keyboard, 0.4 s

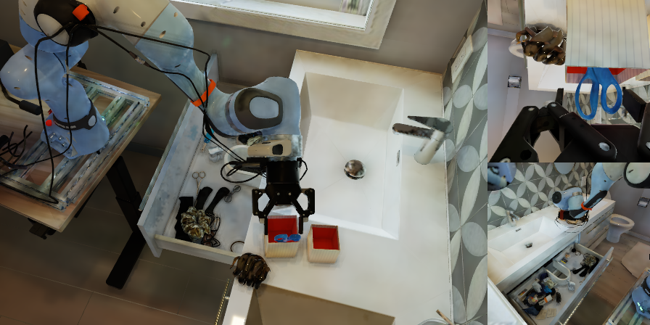R 94 822 373, 1 56 -83, 100 3 3, 76. Camera 930, 0 82 57, 100 0 0

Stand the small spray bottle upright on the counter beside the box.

> r5 w7
